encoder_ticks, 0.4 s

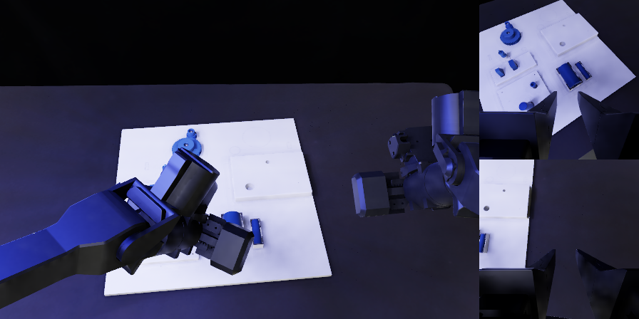R joints -5 68 54 -46 -6 -9, 290 -260 140, 50 5 -87, 10 -100 0, 27. L joints -45 70 47 -30 -10 -14, 249 49 122, 54 -28 -79, -46 -89 0, 26. Camera -120 -2 713, 65 -1 -76, -1 -100 0
1990,2820,2657,1521,1983,1943,27,1540,2843,2580,1702,1929,1892,26

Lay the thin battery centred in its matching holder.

done
